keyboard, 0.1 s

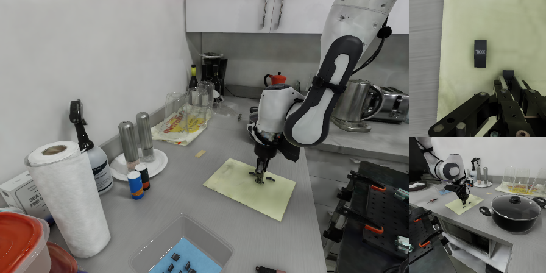R 206 477 567, 0 100 1, -44 0 -90, 12. Camera 495, 1 47 88, 100 -1 0

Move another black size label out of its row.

> r2 s1 z16
